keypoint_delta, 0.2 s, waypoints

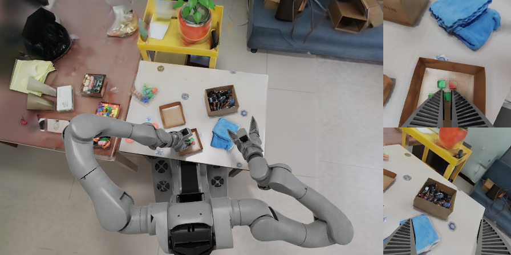R 223 1082 366, -7 61 79, 85 -38 36, 119. L -30 1300 338, 38 91 19, 46 0 -89, 13. Camera 1329, -1 95 31, 100 1 0

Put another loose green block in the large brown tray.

R500500500496502498504498502 L500500500504500492496500508
